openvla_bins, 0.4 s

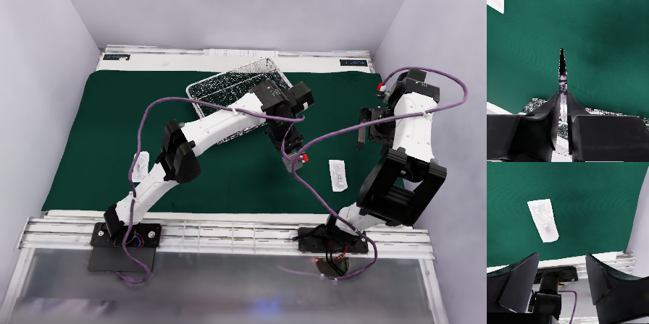R 368 -39 831, 3 28 96, 98 18 -8, 64. L 126 -65 884, 32 48 82, -89 46 8, 9. Camera 869, 0 -45 -89

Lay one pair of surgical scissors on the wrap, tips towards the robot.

128 128 128 128 128 128 190 141 156 139 128 149 170 0
